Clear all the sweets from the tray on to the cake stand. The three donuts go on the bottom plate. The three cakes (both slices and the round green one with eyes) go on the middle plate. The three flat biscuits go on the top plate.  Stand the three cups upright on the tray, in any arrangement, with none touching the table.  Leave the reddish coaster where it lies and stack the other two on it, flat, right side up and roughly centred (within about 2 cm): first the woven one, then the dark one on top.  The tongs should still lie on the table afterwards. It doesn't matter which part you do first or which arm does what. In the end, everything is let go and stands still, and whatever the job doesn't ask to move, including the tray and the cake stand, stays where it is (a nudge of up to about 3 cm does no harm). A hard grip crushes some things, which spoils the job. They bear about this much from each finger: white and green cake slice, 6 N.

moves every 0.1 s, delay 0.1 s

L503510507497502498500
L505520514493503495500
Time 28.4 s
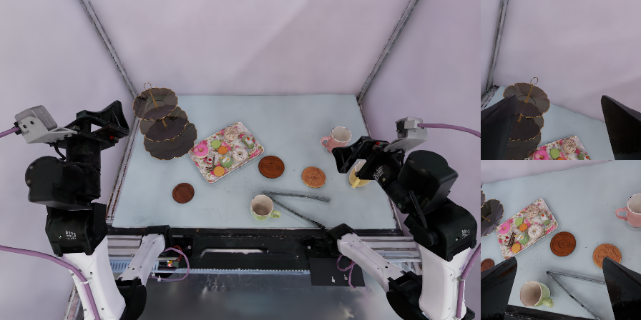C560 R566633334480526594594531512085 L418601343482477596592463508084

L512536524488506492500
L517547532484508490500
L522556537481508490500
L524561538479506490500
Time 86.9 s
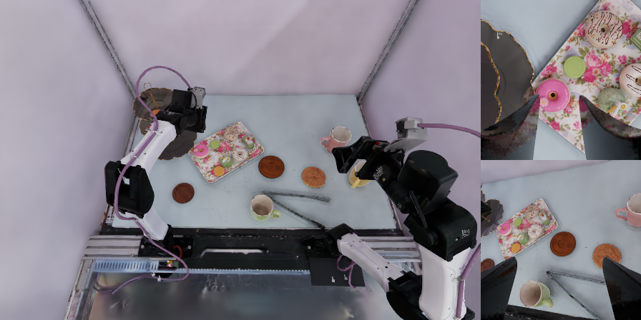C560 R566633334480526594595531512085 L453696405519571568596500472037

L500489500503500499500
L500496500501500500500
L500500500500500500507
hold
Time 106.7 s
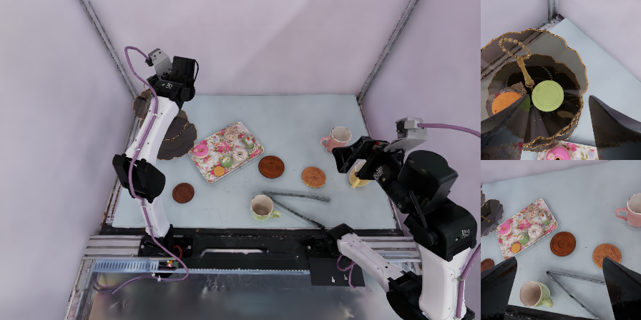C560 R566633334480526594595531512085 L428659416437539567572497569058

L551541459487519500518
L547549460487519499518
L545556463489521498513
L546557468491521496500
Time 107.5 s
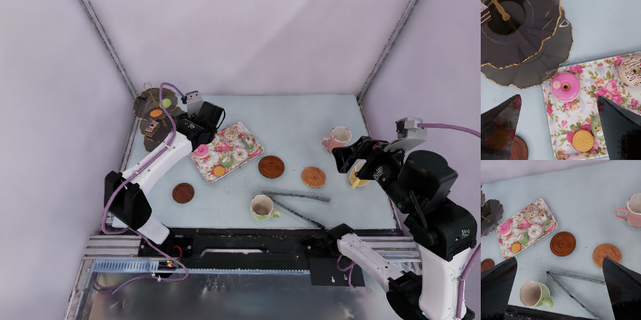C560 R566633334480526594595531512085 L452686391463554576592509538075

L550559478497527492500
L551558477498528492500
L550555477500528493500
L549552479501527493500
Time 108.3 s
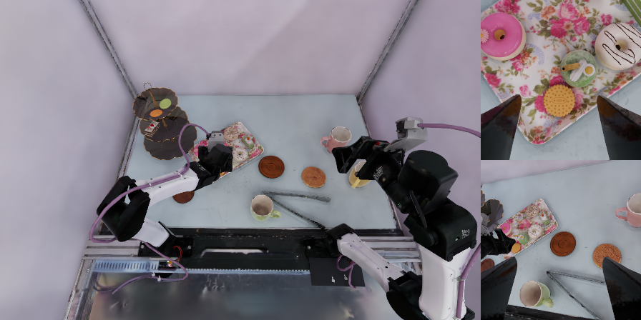C560 R566633334480526594595531512085 L471718377500559581600503498075

L516525504499508498500
L511518501499506499500
L508514498498505499500
L507514496497505500500
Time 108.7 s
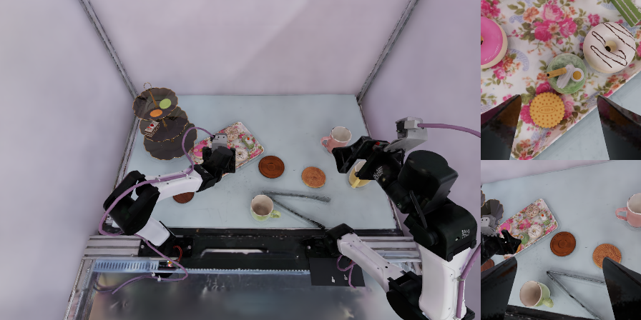C560 R566633334480526594595531512085 L474721379505557582600501494075

L505516495496505501500
L505517494496505501500
L504516494496504501500
L504517494496504501500
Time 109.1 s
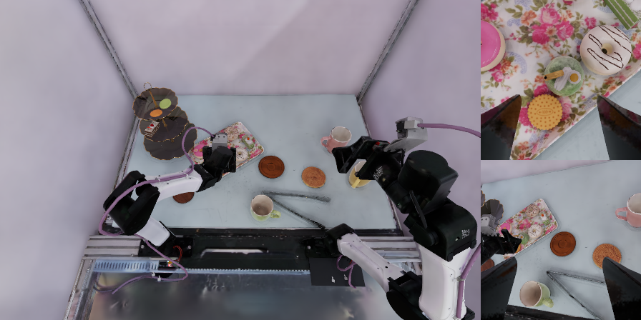C560 R566633334480526594595531512085 L475721380506556582600500493075

L504517494496504501500
L504517494496504501500
L504517494496504501500
L504517494496504502500
L504517493496504502500
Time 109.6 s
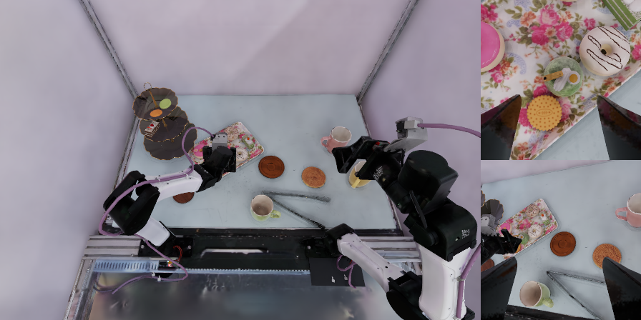C560 R566633334480526594595531512085 L475721380506556583600500493075

L503517493496504502500
L503517494496504502500
L502518494496504502500
L503517494496504501500
L503517494495504501500
L503517494495504501500
L504517494496504501500
L504516494496504502500
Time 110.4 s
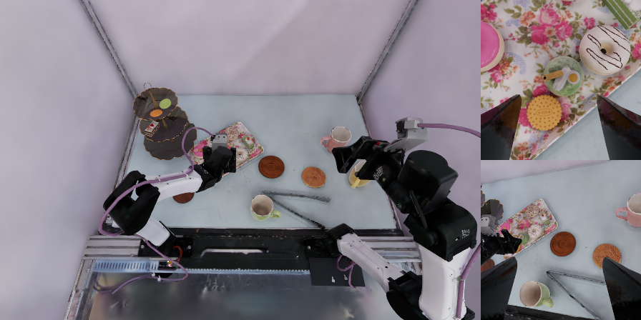C560 R566633334480526594595531512085 L475721380506556583600500492075

L504516494496504502500
L503516494496503502500
L503517494496503502500
L503517494496503502500
L504523502496503502500
L505529508496503502500
L506529508496503502500
L507527509496504501500
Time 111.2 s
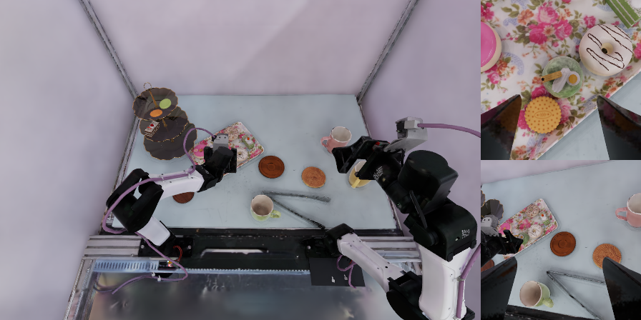C560 R566633334480526594595531512085 L475724380506557582600501492075

L508520510498504499500
L510518512499504498500
L510518511499504498500
L510517509498504499500
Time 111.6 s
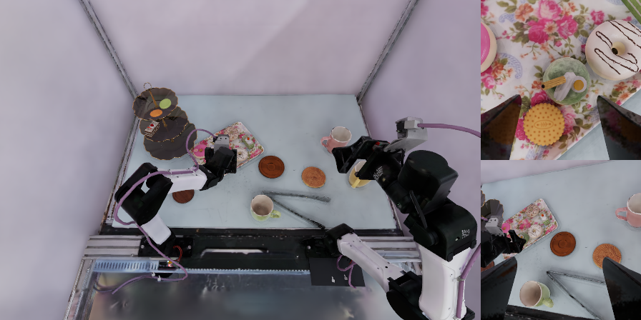C560 R566633334480526594595531512085 L475730383505558581600502492075

L510514509499504498500
L510513509499504498500
L510512509499504498500
L510512508499504499500
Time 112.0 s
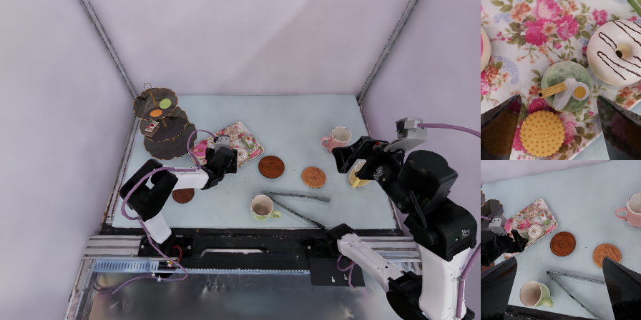C560 R566633334480526594595531512085 L475732384505559581600502492075

L510511507499504499500
L510509506499503499500
L509508504499503499500
L508506504499503498500
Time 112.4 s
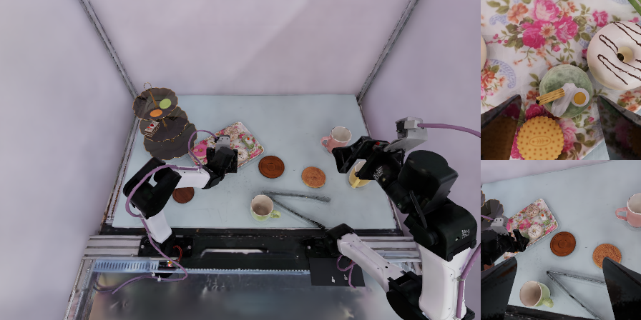C560 R566633334480526594595531512085 L476734386505558581600502492075

L508507503499503499500
L508507503498503499500
L507508502498503499500
L507508502498503499500
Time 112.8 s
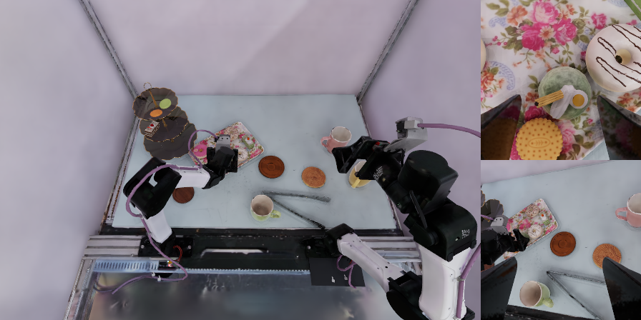C560 R566633334480526594595531512085 L476733386506558581600502492075

L507509501498503499500
L507509501498503499500
L507509501498503499500
L506509501498503499500
L506509501498503499500
L506508501498503499500
L505505501498503499500
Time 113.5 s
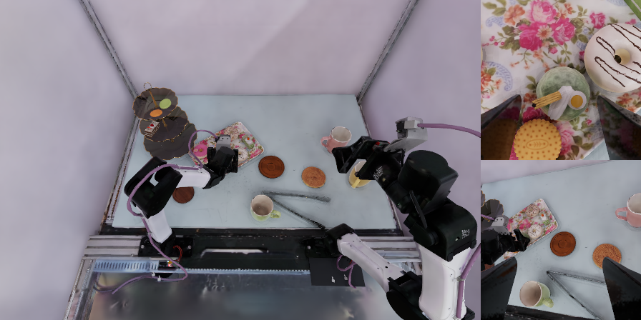C560 R566633334480526594595531512085 L476734386506558581600501491075

L505505501
L505505501
L505505501
L505505501
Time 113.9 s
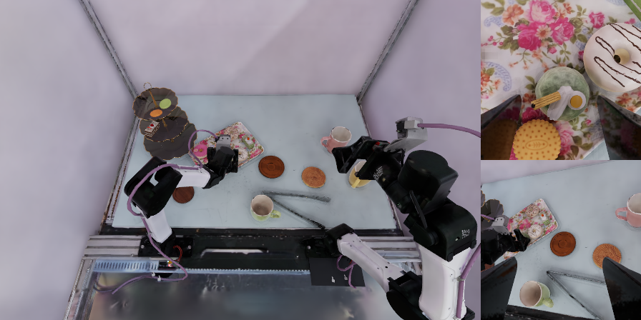C560 R566633334480526594595531512085 L477734386507559581600501491075

L505505501
L504504501
L502503501
hold
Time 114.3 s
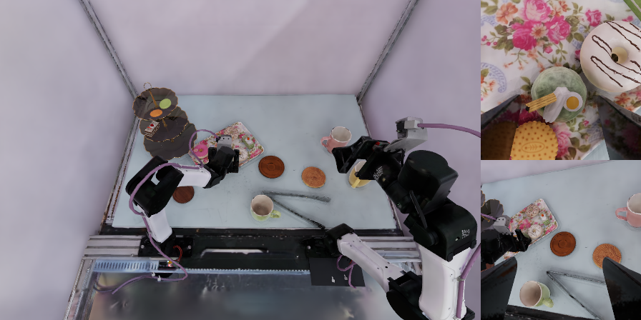C560 R566633334480526594595531512085 L478735386508560580599500489075

hold
hold
hold
L500500500500500500495
L500500500500500500495
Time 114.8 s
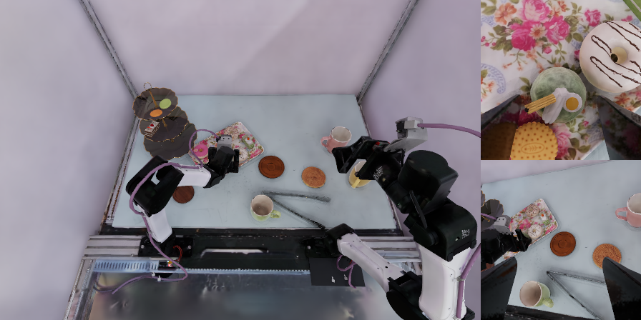C560 R566633334480526594595531512085 L478735386509560580599500489075

L500500500500500500494
L500500500500500500494
L500500500500500500494
L500500500500500500494
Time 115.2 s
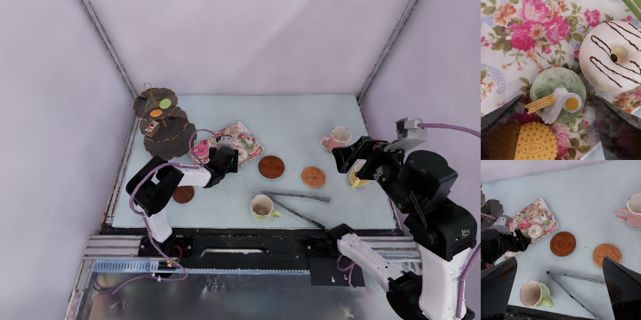C560 R566633334480526594595531512085 L478735386509560580599500489067

L500500500500500500494
L500500500500500500494
L500500500500500500494
L500500500500500500494
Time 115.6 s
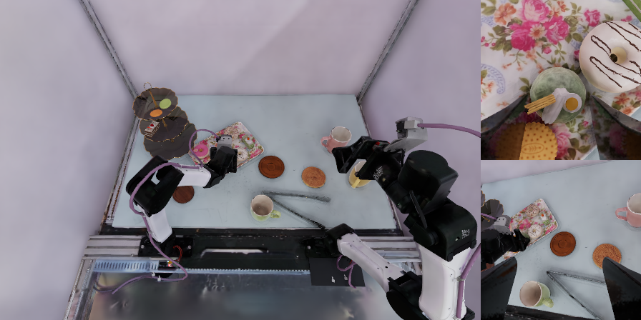C560 R566633334480526594595531512085 L478735386509560580599500489059

L500500500500500500494
L500500500500500500494
L500500500500499500494
L500500500500499500495
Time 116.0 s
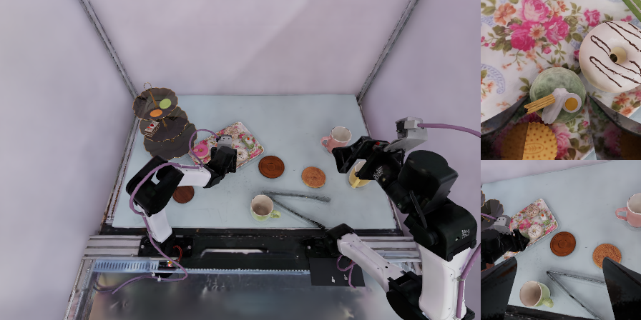C560 R566633334480526594595531512085 L478735386509560580599500489054

L500500500500499500507
L502489503503499498500
L505478505505499496500
L506468505507499495500
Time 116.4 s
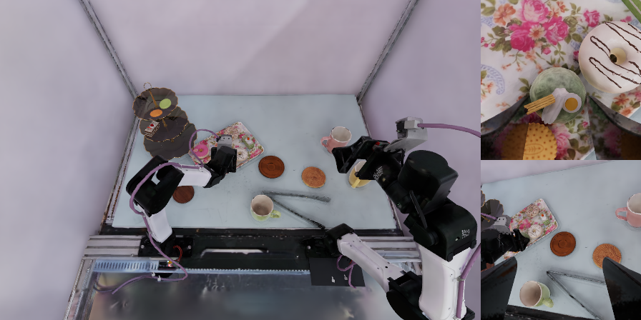C560 R566633334480526594595531512085 L478735387509560580599500489054

L507460504507499495500
L505447501507499495500
L503440498505497497500
L499443497503490500500
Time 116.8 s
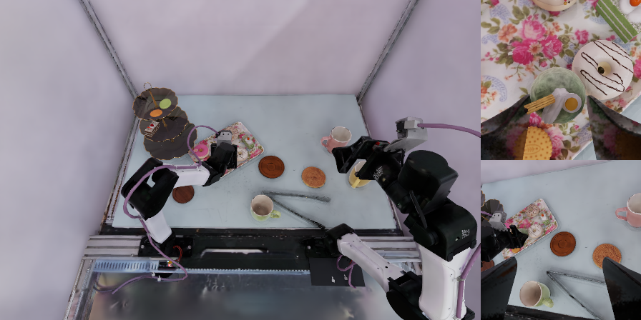C560 R566633334480526594595531512085 L479726389511555583599497489054

L497450495501482502500
L494467495500476504500
L488480494500471505500
L481491495501469507500
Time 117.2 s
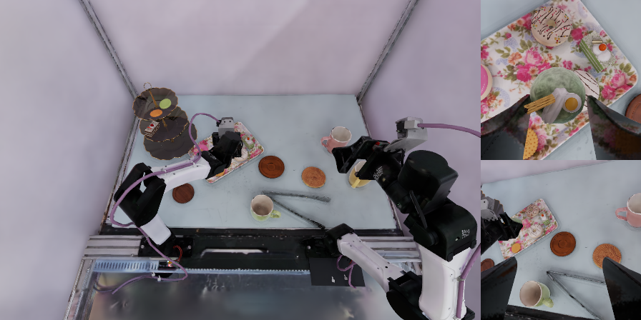C560 R566633334480526594595531512085 L483709391502550587600495500054

L478499496501467508500
L473502497502467508500
L471500498503467508500
L464499499504467508500
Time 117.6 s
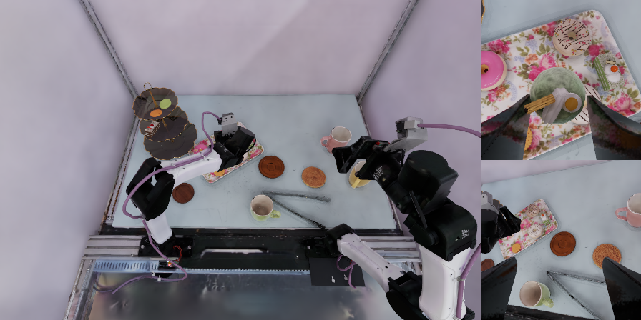C560 R566633334480526594595531512085 L481706393477548585596498527054

L460499499504467509500
L452495498505467510500
L447490497506468511500
L439478499508469513500
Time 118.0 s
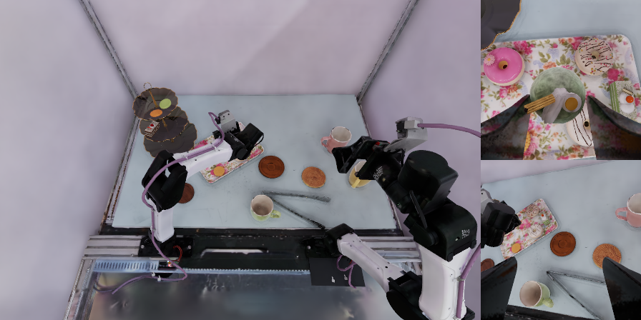C560 R566633334480526594595531512085 L476706396454545577585498552054

L435468499509471516500
L431459503510475518500
L428456506511478519500
L439466504507485518500
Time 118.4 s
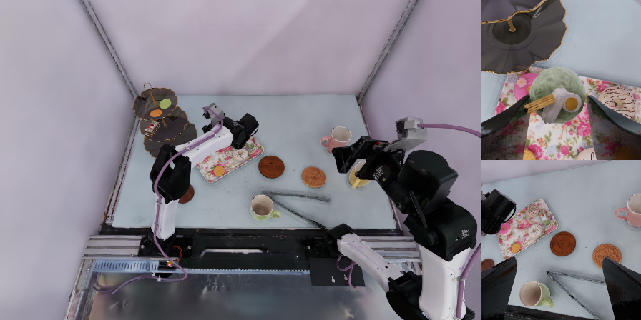C560 R566633334480526594595531512085 L461699400432535564568497574054

L455475502505491515500
L473483499502496512500
L481486497501499511500
L483486496501499509500
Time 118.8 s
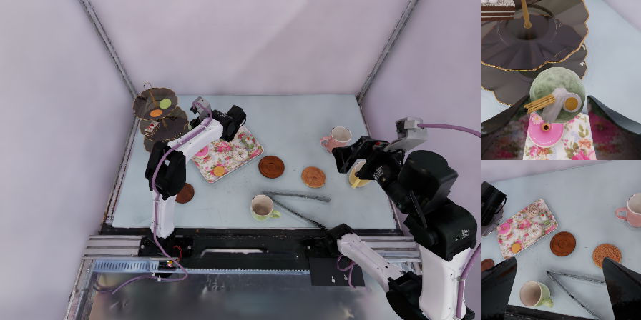C560 R566633334480526594595531512085 L449695404423527558559498581054

L485486493501499508500
L484482494502499507500
L482482494502498507500
L481483493501499507500
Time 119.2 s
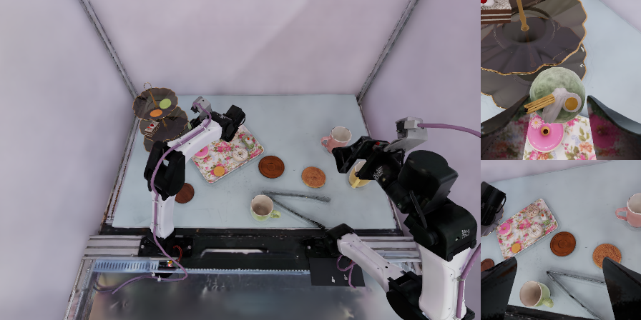C560 R566633334480526594595531512085 L448695405423526558560499580054

L483483493501498507500
L486485491501498507500
L489485491501498507500
L490486490501498506500
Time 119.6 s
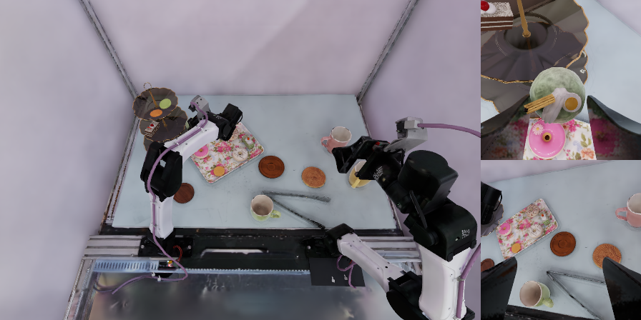C560 R566633334480526594595531512085 L446694406423525558560499580054

L490486490501499506500
L490487490501498506500
L490487489501498506500
L489487488500498506500
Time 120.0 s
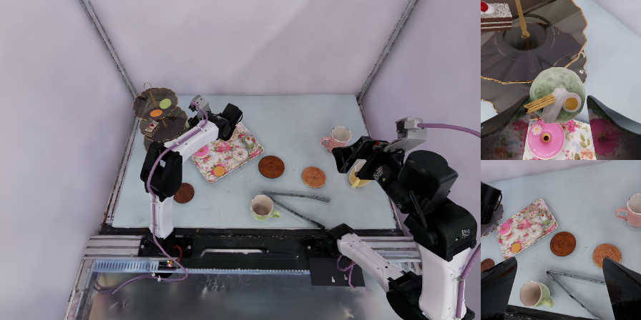C560 R566633334480526594595531512085 L446694406423525559560499580054

L489487488500498506500
L489487488500498506500
L489487488500498506500
L489487488500498506500
L489487489500498506500
L489487488500498506500
L490487488500498506500
L489487488500498506500
L489487489500498506500
L489487488500498506500
L489487488501498506500
L489487489501498506500
L489487489500498506500
L489487488500498506500
L489487488500498506500
L489487488500498506500
L489487488500498506500
L477483489500498506500
L466478491500498506500
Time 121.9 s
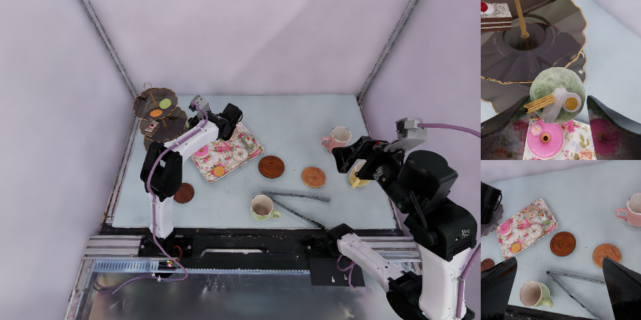C560 R566633334480526594595531512085 L446694406423524559560499580054

L458480497501498505500
L458482507502498504500
L467491514502500503500
L475501517
